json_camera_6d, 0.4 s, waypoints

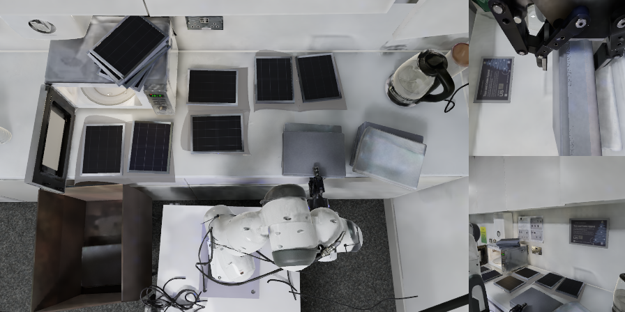R 310 56 1377, -9 -97 24, -1 24 97, 67. Camera 1410, 2 -25 -97
{"arm": {"position": [0.310, 0.056, 1.377], "rotation": [0.996, -0.085, 0.035, -0.014, 0.241, 0.970], "gripper": 0.067}}

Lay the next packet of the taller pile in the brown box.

{"arm": {"position": [0.312, 0.055, 1.380], "rotation": [0.995, -0.092, 0.044, -0.019, 0.251, 0.968], "gripper": 0.007}}
